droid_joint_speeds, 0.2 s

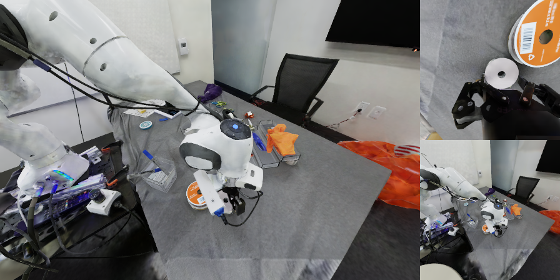R joints -39 51 -7 -91 8 142 -39, 484 -484 7, -1 0 -100, 21 98 0, 88. Camera 314 -653 535, 39 62 -67, 82 -58 -6

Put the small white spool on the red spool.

[-0.02, 0.00, 0.01, 0.01, 0.03, -0.02, -0.01, 0.45]
